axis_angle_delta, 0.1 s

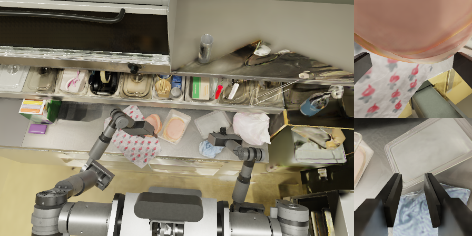R 453 -212 115, 56 25 -79, 8 -97 -25, 21. L 429 160 59, -8 -45 -89, -6 -89 46, 80. Camera 37 -19 1315, 38 2 -92, 7 -100 0

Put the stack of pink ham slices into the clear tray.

right position: 0.0 0.0 0.0; gripper: 2.0
left position: 0.3 -0.1 -0.2; rotation: 0.25 -0.96 0.14 0.3
